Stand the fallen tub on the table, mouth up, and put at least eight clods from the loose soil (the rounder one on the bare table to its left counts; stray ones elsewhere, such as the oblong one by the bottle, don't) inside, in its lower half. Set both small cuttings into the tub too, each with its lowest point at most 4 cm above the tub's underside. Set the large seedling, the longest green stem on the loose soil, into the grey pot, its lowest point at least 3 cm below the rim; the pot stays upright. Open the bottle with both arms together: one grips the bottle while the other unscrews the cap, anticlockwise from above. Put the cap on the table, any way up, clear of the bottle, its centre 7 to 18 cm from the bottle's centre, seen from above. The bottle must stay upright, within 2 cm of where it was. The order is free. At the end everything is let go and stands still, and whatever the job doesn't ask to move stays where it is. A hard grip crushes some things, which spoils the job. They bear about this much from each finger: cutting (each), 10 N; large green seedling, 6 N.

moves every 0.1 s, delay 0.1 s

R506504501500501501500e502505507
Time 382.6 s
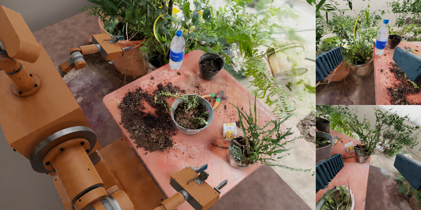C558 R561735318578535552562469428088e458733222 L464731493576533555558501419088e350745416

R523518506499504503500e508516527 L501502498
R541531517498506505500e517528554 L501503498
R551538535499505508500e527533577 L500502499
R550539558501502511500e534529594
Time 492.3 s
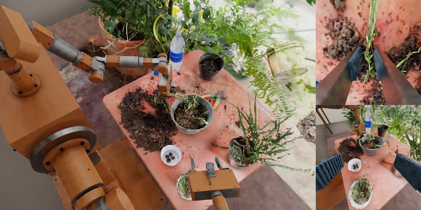C558 R549728330494550586600500507088e496742257 L520795454514599497480500402022e433719444

L501503499
L501503500
L500504500
L500502500500500500492
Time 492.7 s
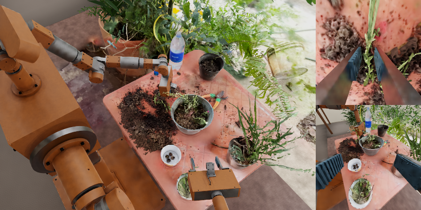C558 R549728330494550586600500507088e496742257 L521796454514599497480500402022e433719444

L500500500500500500492
hold
hold
hold
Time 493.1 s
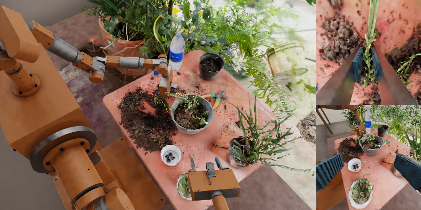C558 R549728330494550586600500507088e496742257 L521796454514599497480500402015e433719444

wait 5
L500500500500500500493
L500500500500500500493
hold
hold
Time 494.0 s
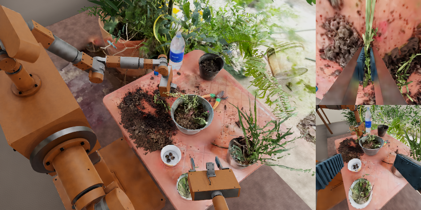C558 R549728330494550586600500507088e496742257 L521796454514599497480500402008e433719444

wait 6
L499491500e499501501
L497474500e496502502
L497471501e496503502
L498486502e498502501
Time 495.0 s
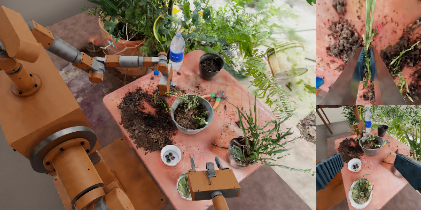C558 R549728330494550586600500507088e496742257 L520788454514599497479500402008e433719444

L500497501
hold
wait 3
L501498501500498500500e501499501
L504490504500494500500e504496502
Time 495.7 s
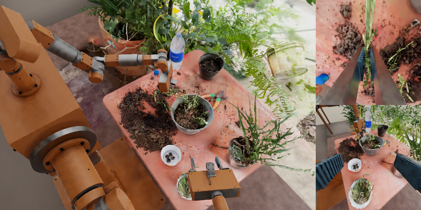C558 R549728330494550586600500507088e496742257 L520787454514599497480500402008e433719444

L509480507499488499500e508491503
L514471509498482499500e512487505
L516465511498478499500e515483507
L518459512498476498500e515481507
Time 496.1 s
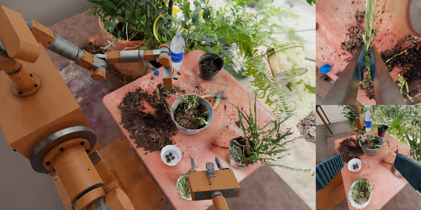C558 R549728330494550586600500507088e496742257 L524777458515599499506498400008e437714446

L517458512498476498500e515480507
L516458510497477498500e515479506
L514460508497478498500e513481505
L512465507498481498500e511483505
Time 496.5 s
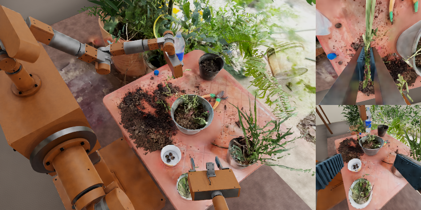C558 R549728330494550586600500507088e496742257 L530760462517598501541493409008e442706449

L509473506499486498500e508487504
L505484503499492499500e505492502
L502494501e502497500
hold
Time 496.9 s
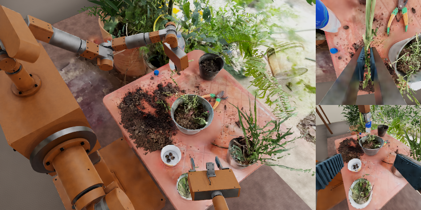C558 R549728330494550586600500507088e496742257 L533752464519598502552491415008e445702450

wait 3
L500500499e500501499
L501500497500498500500e500501499
L502500494499495500500e500501498
L502500491499493500500e501501496
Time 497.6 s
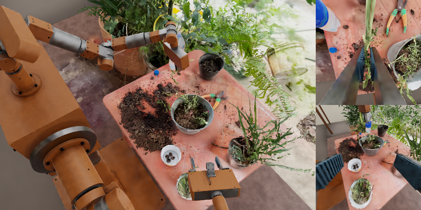C558 R549728330494550586600500507088e496742257 L533752463519598501556490418008e445702449

L503500488499491500500e501501495
L504500485499489499500e501501495
L504499483498487499500e502502494
L504500481498486500500e503501493
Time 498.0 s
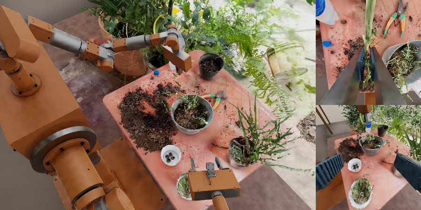C558 R549728330494550586600500507088e496742257 L535752457520598502569488428008e446702447

L505499480498485499500e503500492
L504499478497484499500e503501491
L504500476497483499500e503501491
L505499475497482499500e503500491
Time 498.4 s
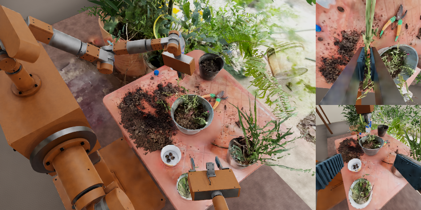C558 R549728330494550586600500507088e496742257 L537751448520598503584485448008e447702444

L504498474497482499500e503500490
L504498474497482498500e503500490
L504499473497481498500e503501490
L503498473497481499500e503500490
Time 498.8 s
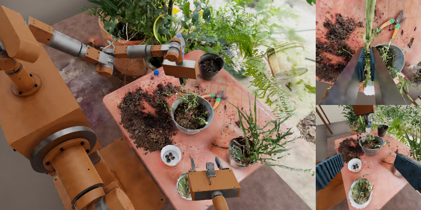C558 R549728330494550586600500507088e496742257 L538751437521598505595481475008e449702440

L503497474497482498500e503499490
L503498475496482498500e502501490
L501499475496483498500e502500490
L501498475497484498500e502500491
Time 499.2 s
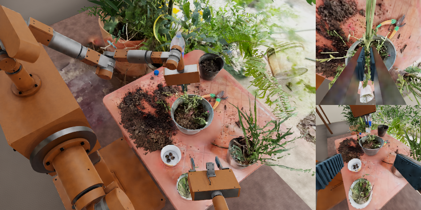C558 R549728330494550586600500507088e496742257 L540750426522597505597478504008e450702436

L501498477497485498500e503499491
L501497480497486498500e502499492
L501498482497487498500e502499493
L501498483497489499500e502499493
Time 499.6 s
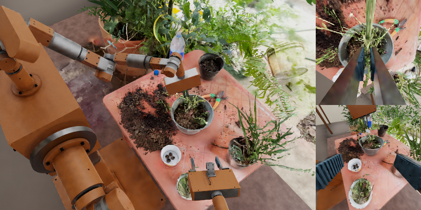C558 R549728330494550586600500507088e496742257 L540749418524597506593476526008e451702433

L500498486498491499500e502499494
L500498489499492499500e501500496
L500499492499494499500e501500497
L500499495e500500498
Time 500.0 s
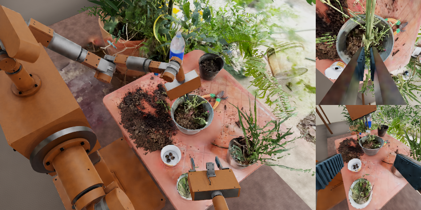C558 R549728330494550586600500507088e496742257 L540748413524597506589475537008e451702431

Le500500499
hold
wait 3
L500504497499498501500e501499497
L500512488498492502500e503498491
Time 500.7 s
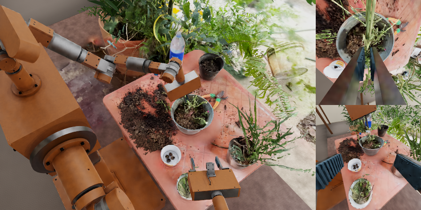C558 R549728330494550586600500507088e496742257 L540749412524597506589475539008e452702429

L499519479498487502500e504497485
L498522475499485503500e505496482
L498521478499486503500e505495483
L499513485499490501500e503497489
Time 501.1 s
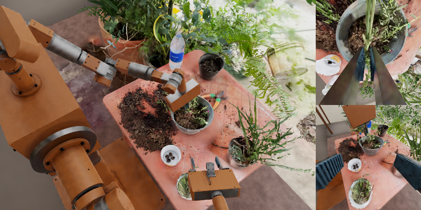C558 R549728330494550586600500507088e496742257 L539757403519598508579480557008e453701425

L499505494500496500500e501500496
hold
hold
hold
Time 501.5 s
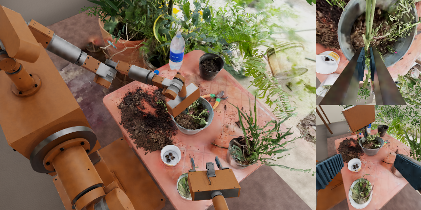C558 R549728330494550586600500507088e496742257 L539759401518598509577480560008e453702422

hold
L500521498e497506496
L497560494e490517488
L492569492e488519486
L492537495e493510493
L498508499
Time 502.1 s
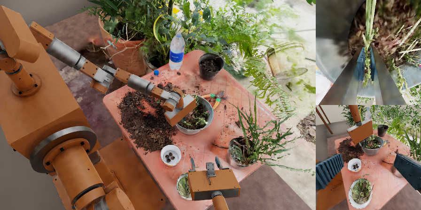C558 R549728330494550586600500507088e496742257 L538780399518598509577480560008e450706419

hold
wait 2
L500501500
L500503499
L499502500499500500517
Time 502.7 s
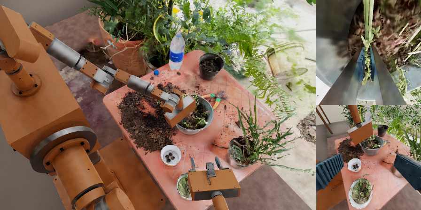C558 R549728330494550586600500507088e496742257 L538780399518598509577480560008e450706418

L500500500499500500517e495506487
L500499500500500500510e496506484
L498500495
L499494499500500500506
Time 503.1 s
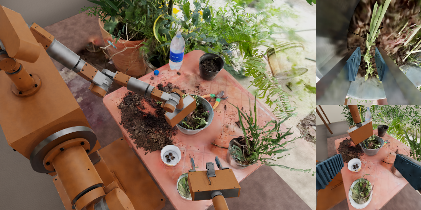C558 R549728330494550586600500507088e496742257 L538780399519598508577480560024e449708415

L500488500500500500506
L501488500
L501488500500501500515e500499494
L501486500500501500515e500500494
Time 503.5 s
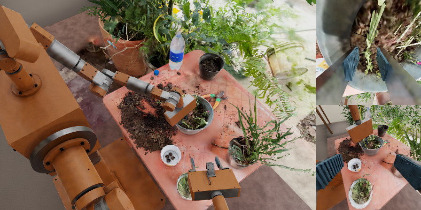C558 R549728330494550586600500507088e496742257 L538775400518598509578480560038e449707415

L500486498500500500507
L500486499
L501488499
L499488501500500500526
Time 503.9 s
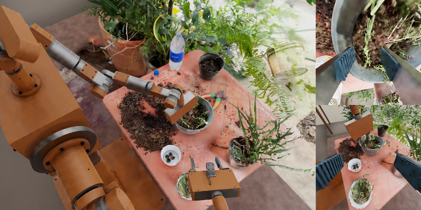C558 R549728330494550586600500507088e496742257 L537770399518598509578480560045e449707414

L496487502500500500526
L496487502500500500516
L497490501
L496492502500500500515
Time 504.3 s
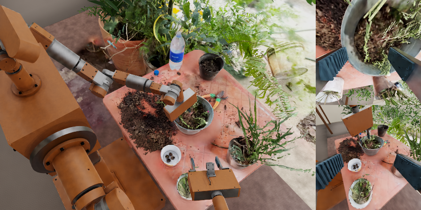C558 R549728330494550586600500507088e496742257 L536764399518598509578480560070e449707414

L493492503500500500515
L496496502500500499508
hold
hold
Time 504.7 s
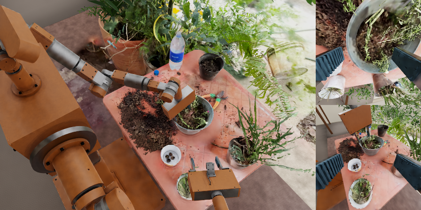C558 R549728330494550586600500507088e496742257 L534762400518598509577480560085e448708415

hold
hold
L499500500500501500500e500500500
L498500500500503501500e499501501
L497500501500506501500e498502501
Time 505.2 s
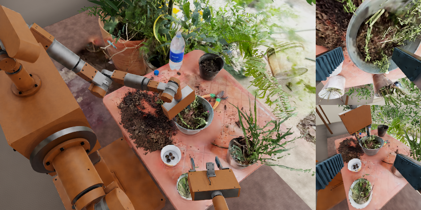C558 R549728330494550586600500507088e496742257 L534762400518598508578480559085e448709415

L496499502501509500500e496505502
L494499503502512501500e495506502
L493500503502514501500e495507502
L492500503502515501500e493509503
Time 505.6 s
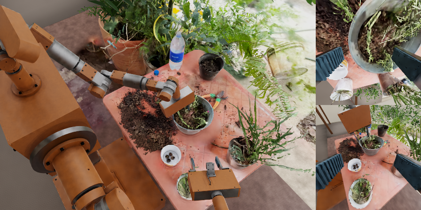C558 R549728330494550586600500507088e496742257 L532761401519598507588480544085e446711416

L490500504502517501500e492510503
L489499505502519501500e491510503
L488500505503521501500e490511503
L487500505503522501500e490511503
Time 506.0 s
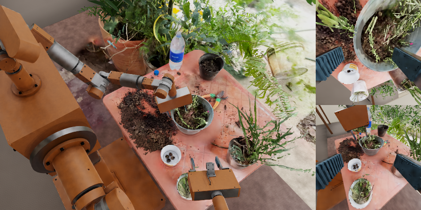C558 R549728330494550586600500507088e496742257 L528761403519598506597480516085e442715417

L486499506503522501500e489511503
L485499507503522501500e489512503
L484500507503523501500e488512503
L484500507504523501500e488511503
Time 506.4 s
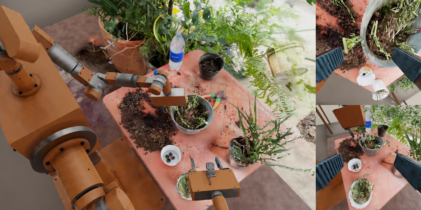C558 R549728330494550586600500507088e496742257 L522760405519598504596482481085e438720419

L484499507504522501500e488511503
L484499507503522500500e488511503
L484500507503521500500e487511503
L484500507503520501500e488510502
